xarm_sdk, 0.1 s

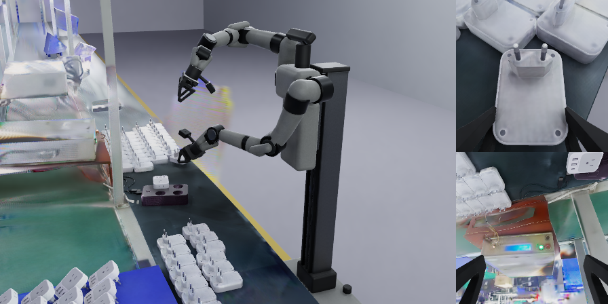R 442 -158 360, 48 -11 -87, 25 97 2, 90. L 394 -318 29, 43 -62 -66, -83 -56 -1, 56. Camera 921 1695 819, -32 -88 -34, -94 35 0
right.set_servo_cartesian([441.6, -157.6, 360.1, 178.9, 29.7, 165.1])
right.set_gripper_position(846)
left.set_servo_cartesian([394.2, -318.4, 28.6, -179.5, -49.0, -56.3])
left.set_gripper_position(526)

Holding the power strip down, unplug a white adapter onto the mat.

right.set_servo_cartesian([441.7, -157.7, 360.3, 178.9, 29.8, 165.1])
right.set_gripper_position(847)
left.set_servo_cartesian([393.3, -318.4, 24.1, -180.1, -48.8, -55.6])
left.set_gripper_position(144)
